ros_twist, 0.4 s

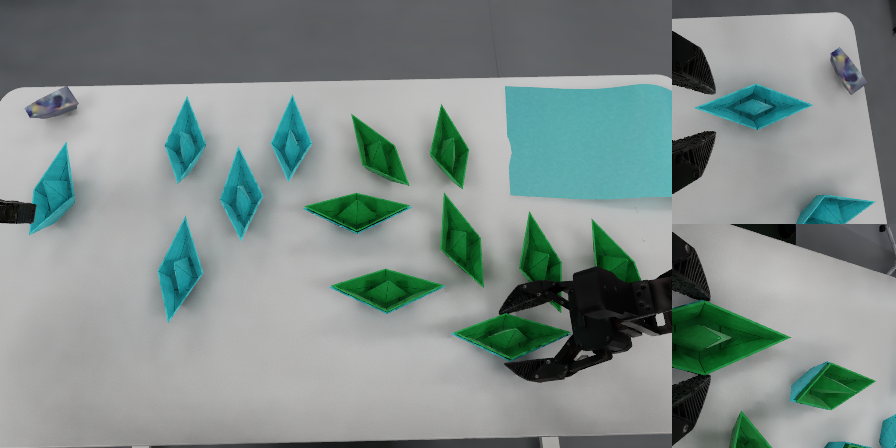R 356 -228 25, 0 68 -73, 100 0 0, 69. L 510 451 119, 44 -7 -90, -17 -99 0, 37. Camera 152 1 857, 42 1 -91, 1 -100 0

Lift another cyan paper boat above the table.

right_twist: {linear: {x: 0.002, y: 0.002, z: -0.002}, angular: {x: -0.01, y: 0.00, z: 0.00}}
right_gripper: {position: 0.078}
left_twist: {linear: {x: -0.002, y: 0.010, z: -0.064}, angular: {x: 0.00, y: 0.06, z: 0.04}}
left_gripper: {position: 0.038}
